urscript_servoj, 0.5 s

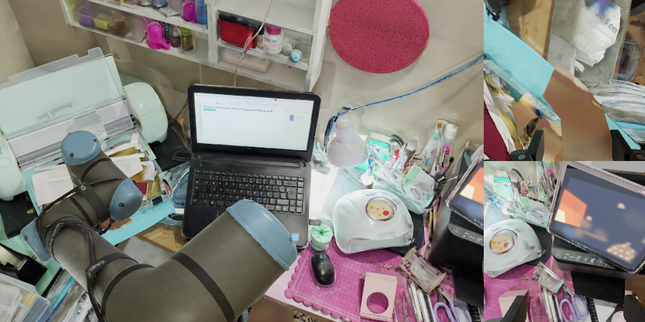R joints -73 -55 -112 -77 84 16, 377 -339 422, 47 0 -88, -2 -100 -1, 87. L joints -31 -77 -130 -55 90 151, 311 543 163, 5 9 -99, -100 3 -5, 63. Camera -229 50 1174, 62 16 -77, 24 -97 0
servoj([-1.2738, -0.9571, -1.9593, -1.3456, 1.4596, 0.2818]) # right
rq_move(1) # right
servoj([-0.5340, -1.3500, -2.2758, -0.9566, 1.5701, 2.6271]) # left
rq_move(72) # left

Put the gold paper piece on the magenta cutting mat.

servoj([-0.8688, -1.1375, -2.4305, -1.0594, 1.6276, 1.9408]) # left
rq_move(188) # left
